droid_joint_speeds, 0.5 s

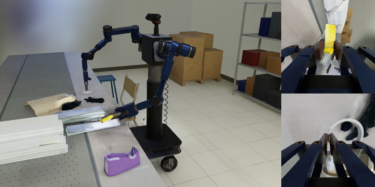R joints -9 70 -51 -82 -69 43, 583 -261 82, 1 0 -100, 0 100 0, 5. L joints 69 6 -92 -71 -52 -106, 499 592 152, 79 -45 -42, 36 -21 91, 23. Torso joints 151. Base. Head 24 47. Camera 785 2102 874, -29 -89 -34, -95 31 0

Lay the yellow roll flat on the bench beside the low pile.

[0.00, 0.00, 0.00, 0.00, 0.00, 0.00, 1.00, 0.10, 0.64, 0.61, -0.02, -0.08, 0.06, 1.00, 0.000, 0.000, 0.000, 0.000, 0.00, 0.00]
